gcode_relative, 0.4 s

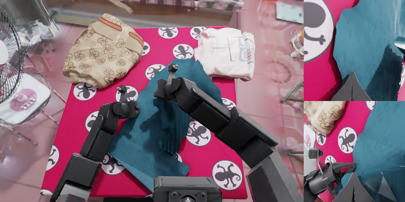R 484 43 143, 29 56 -78, 4 -82 -57, 0. L 458 123 36, 37 -56 -74, -9 -82 57, 0. Camera 85 44 849, 46 2 -89, 3 -100 -1

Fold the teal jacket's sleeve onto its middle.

T1 G91 G1 X-31.0 Y-29.1 Z-5.4 A1.5 B0.7 C-0.2 S0.0
T2 G91 G1 X-10.9 Y17.5 Z25.6 A-1.9 B0.5 C-0.2 S0.0
